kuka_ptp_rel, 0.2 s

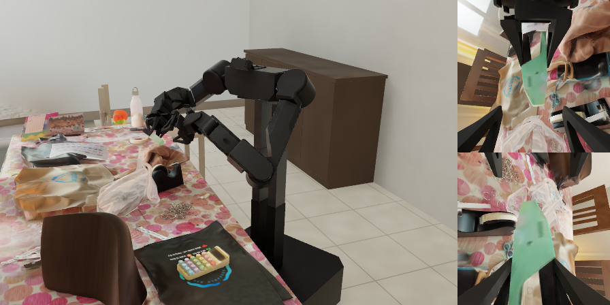R joints 20 58 -20 -129 -12 44 20, 432 -287 202, 72 46 -52, 65 -18 74, 44. L joints 42 -3 -54 109 9 -45 -46, 433 -187 230, 25 -87 -43, -64 18 -74, 68. Torso joints 80. Base. Camera 1556 1134 778, -70 -63 -34, -67 75 0

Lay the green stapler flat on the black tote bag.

R: GRIP(0.0)
L: PTP_REL {A1 0.00, A2 1.19, A3 -0.84, A4 -1.75, A5 -3.22, A6 0.17, A7 2.21}
L: GRIP(68.0)
